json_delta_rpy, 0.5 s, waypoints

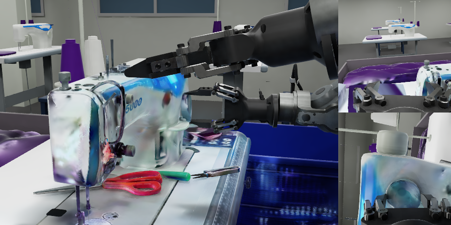R 353 -244 119, 100 8 -1, 0 -12 -99, 64. L 302 216 267, 96 -13 -24, -14 -99 -3, 89. Camera 169 648 327, 24 -94 -23, -97 -25 0

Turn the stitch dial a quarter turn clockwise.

{"right": {"position": {"x": -0.1, "y": 0.0, "z": 0.0}, "rotation": {"roll": 0.2, "pitch": -0.1, "yaw": -0.1}, "grip": 1.00}}
